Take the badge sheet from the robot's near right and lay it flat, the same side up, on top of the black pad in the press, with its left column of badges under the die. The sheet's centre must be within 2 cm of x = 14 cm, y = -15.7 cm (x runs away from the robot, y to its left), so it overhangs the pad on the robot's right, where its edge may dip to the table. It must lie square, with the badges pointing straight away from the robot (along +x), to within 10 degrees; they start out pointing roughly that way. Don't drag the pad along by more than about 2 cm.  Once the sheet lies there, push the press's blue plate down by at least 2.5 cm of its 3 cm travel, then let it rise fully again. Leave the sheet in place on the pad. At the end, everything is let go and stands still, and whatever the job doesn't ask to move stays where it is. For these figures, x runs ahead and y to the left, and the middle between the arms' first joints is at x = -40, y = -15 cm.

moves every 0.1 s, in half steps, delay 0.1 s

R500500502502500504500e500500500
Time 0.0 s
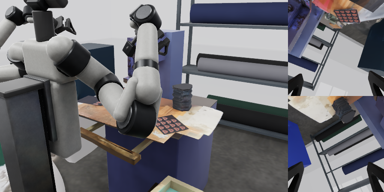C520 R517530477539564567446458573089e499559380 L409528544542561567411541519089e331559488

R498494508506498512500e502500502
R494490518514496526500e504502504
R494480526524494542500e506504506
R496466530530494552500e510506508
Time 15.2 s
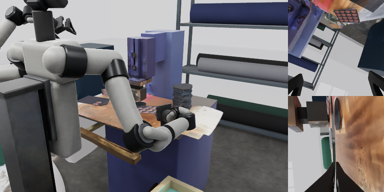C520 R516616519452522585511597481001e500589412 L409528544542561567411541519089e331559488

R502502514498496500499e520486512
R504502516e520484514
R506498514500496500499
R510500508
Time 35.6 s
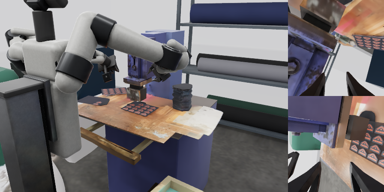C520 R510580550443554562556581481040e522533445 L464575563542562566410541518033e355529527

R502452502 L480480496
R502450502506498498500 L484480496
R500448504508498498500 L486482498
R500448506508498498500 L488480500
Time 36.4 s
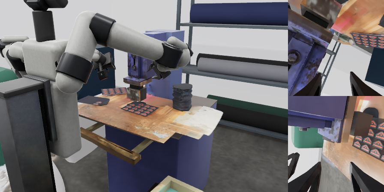C520 R510576548441554560555581481040e522531443 L459572561542562566411541518038e348537522

R502462510508500498500 L498486502
R502462510508500498500 L498486502
R498464510506498500500 L498486502
R496466510506498500500 L498486502
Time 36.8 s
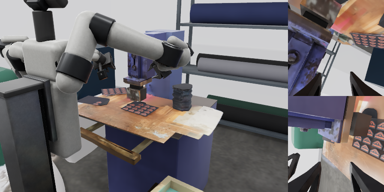C520 R511575548442554561555581481040e522530443 L459571561542562566411541518038e348537521

R498474508 L498490502
R500482504 L498492502
R498488504 L498494502
R498492502
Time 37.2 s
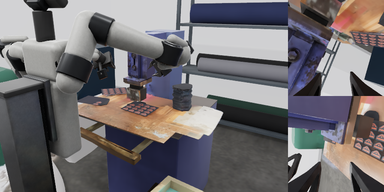C520 R511572548442554561556581482040e522529443 L458571561542562567411541518038e347537521

R498494502
R500496502
hold
hold
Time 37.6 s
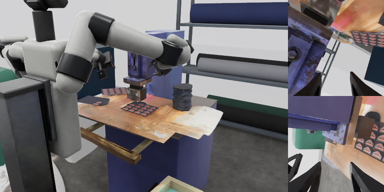C520 R511572549442553562556581482040e522529443 L458571561542561567411541518038e347537521

hold
hold
hold
hold
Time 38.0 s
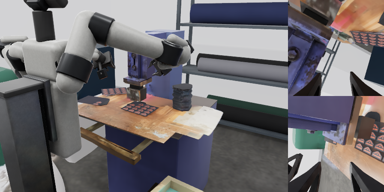C520 R511571549442553562556581482040e522529443 L458570561542561567411541518038e347537521

hold
hold
hold
hold
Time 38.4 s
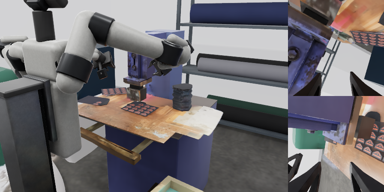C520 R511571549442553562556581482040e522529443 L458570561542561567411541518038e347537521

hold
hold
hold
hold
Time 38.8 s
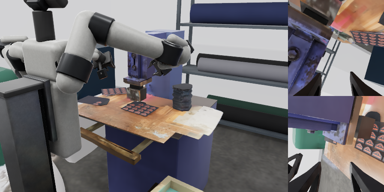C520 R511571549442553562556581482040e522529443 L458570561542561567411541518038e347537521

done
